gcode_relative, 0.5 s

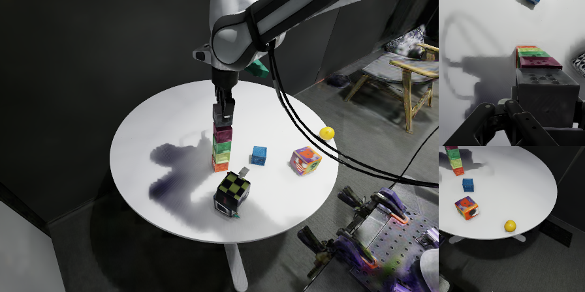R 665 116 256, 2 1 -100, -91 41 -1, 54. Camera 228 486 687, 55 -45 -71, -62 -78 1

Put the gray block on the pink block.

G91 G1 X0.0 Y-0.3 Z-0.7 A0.1 B-0.1 C0.1 S13.3
